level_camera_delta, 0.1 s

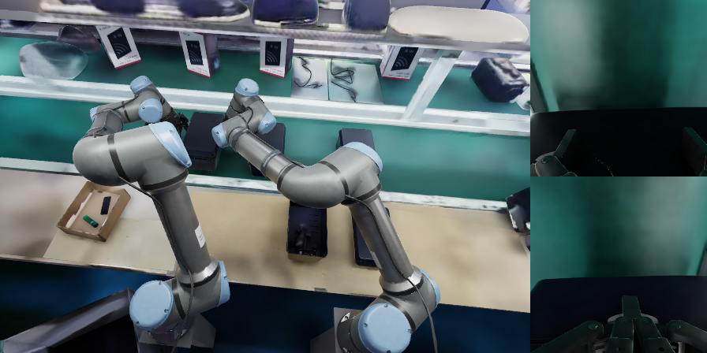R -163 908 818, -37 93 2, -11 -3 -99, 0. L -324 925 832, 36 93 -3, 9 0 100, 88. Camera 1022, 1 82 57, 100 -2 0

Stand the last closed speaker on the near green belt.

R501505513500498500500 L510504514500500499500
